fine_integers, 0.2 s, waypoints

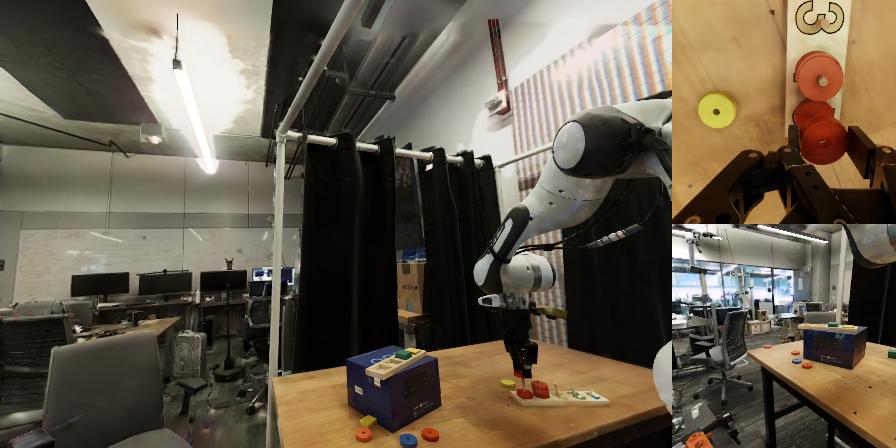R 478 -267 77, 0 0 -100, -87 49 0, 36. Camera -57 508 389, 90 -40 15, -40 -92 -5
47756,-26749,7702,-15782,27145,-2,3601

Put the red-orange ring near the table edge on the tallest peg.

47686,-26706,7262,-15812,27163,31,46
